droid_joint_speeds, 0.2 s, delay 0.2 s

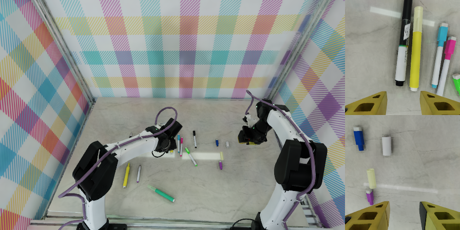R joints -7 111 91 -68 -13 -6, 374 -316 110, 6 22 -97, -1 -98 -22, 28. L joints -40 110 79 -38 -16 -48, 368 63 84, 44 -1 -90, 18 -98 10, 31. Camera -80 4 868, 63 3 -77, 3 -100 -2

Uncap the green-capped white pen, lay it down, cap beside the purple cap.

[-0.02, 0.01, 0.01, -0.01, -0.02, -0.04, 0.70, -0.45, 0.84, 1.29, -0.78, -0.09, -0.80, 0.66]
